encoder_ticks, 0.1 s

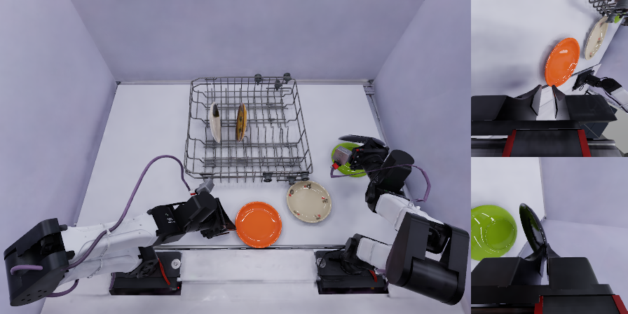R joints -21 68 18 34 -25 -93, 349 -393 156, 96 8 -27, 27 -4 96, 5. L joints -60 59 18 -8 1 -75, 100 60 51, 31 -58 -75, 14 -76 64, 25. Camera -117 47 858, 50 -1 -86, -1 -100 1
1810,2827,2247,2437,1767,988,5,1367,2718,2251,1960,2057,1195,25

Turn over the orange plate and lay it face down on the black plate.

1808,2846,2240,2463,1765,987,0,1382,2751,2252,2009,2074,1208,26
